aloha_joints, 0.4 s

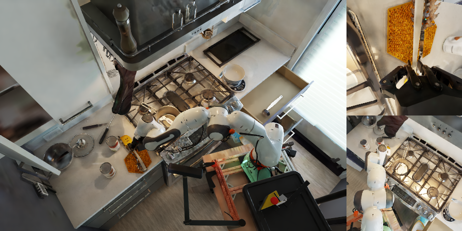R joints 56 58 15 -75 9 151 36, 286 763 36, -12 39 -91, -28 87 41, 27. Camera -321 627 1531, 47 -11 -88, -24 -97 0
[0.973, 1.010, 0.258, -1.315, 0.155, 2.627, 0.624, 0.31]

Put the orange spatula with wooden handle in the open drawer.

[0.980, 1.021, 0.253, -1.297, 0.156, 2.617, 0.628, 0.31]
